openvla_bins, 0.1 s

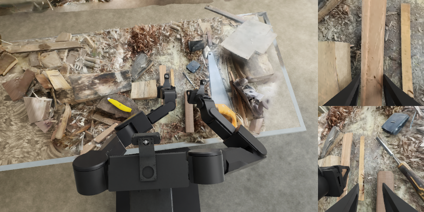R 177 -76 1253, -33 -42 85, 92 5 39, 38. L 29 -98 1345, -14 -25 96, 99 -2 14, 36. Camera 1292, -1 -29 -96

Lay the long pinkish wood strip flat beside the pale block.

128 128 128 128 128 128 98 127 127 130 128 127 130 0
